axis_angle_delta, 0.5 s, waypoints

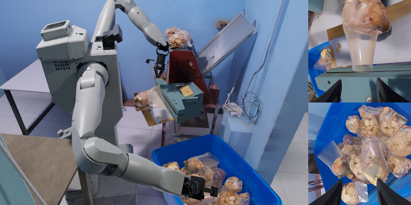R 508 -559 -57, 59 39 -71, -29 -72 -63, 46. L 395 173 205, -25 -41 -88, 4 90 -43, 46. Camera 163 -1223 952, 12 82 -56, 99 -15 0

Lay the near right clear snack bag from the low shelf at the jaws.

done
